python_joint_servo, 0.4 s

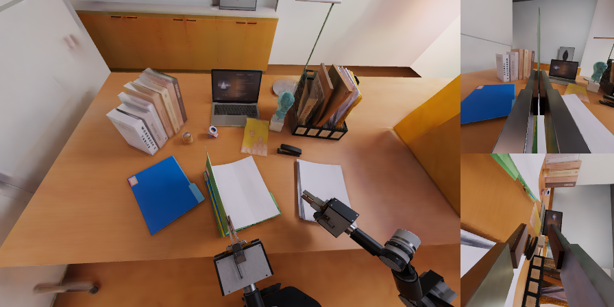R joints 113 -82 -110 -116 9 58 -82, 603 -177 108, 91 35 -24, 22 8 97, 25. L joints -86 -104 157 -113 92 65 -61, 579 161 210, 99 5 12, 4 -100 9, 1. Torso joints 498. Base. Camera 483 207 745, 52 -19 -83, -28 -96 4
right.servo_j([1.968, -1.439, -1.928, -2.030, 0.163, 1.014, -1.427])
right.gripper.move(0.025)
left.servo_j([-1.509, -1.811, 2.732, -1.965, 1.602, 1.128, -1.073])
left.gripper.move(0.001)
torso.move(0.498)
base.move(0.000, 0.000, 0.000)

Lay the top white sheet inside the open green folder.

left.servo_j([-1.512, -1.840, 2.743, -1.912, 1.614, 1.124, -0.956])
left.gripper.move(0.000)
